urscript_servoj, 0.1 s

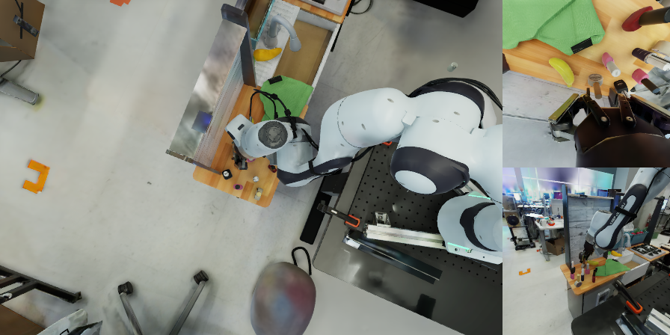R joints -14 67 16 -94 -38 174 4, 680 77 73, 27 15 -95, -42 91 2, 46. Camera 584 162 1259, 2 -5 -100, -91 -42 0
servoj([-0.2500, 1.1749, 0.2813, -1.6401, -0.6702, 3.0394, 0.0750])
rq_move(116)

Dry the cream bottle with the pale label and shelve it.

servoj([-0.2232, 1.1885, 0.2526, -1.6199, -0.6739, 3.0495, 0.0891])
rq_move(117)
